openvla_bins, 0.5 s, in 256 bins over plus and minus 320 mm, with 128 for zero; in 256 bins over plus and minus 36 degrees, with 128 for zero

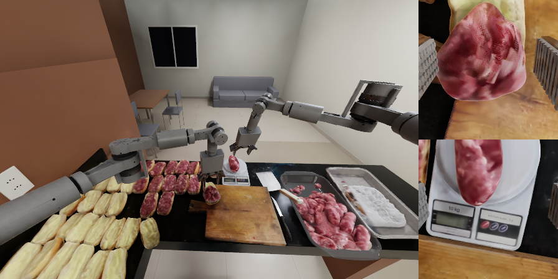R 177 78 795, -3 61 79, 99 -7 10, 73. L 9 216 705, -1 81 59, 97 -13 20, 60. Base. Camera 695, 0 -83 -55

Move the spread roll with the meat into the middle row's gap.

128 128 128 128 128 128 242 126 127 134 140 126 129 255 128 128 128
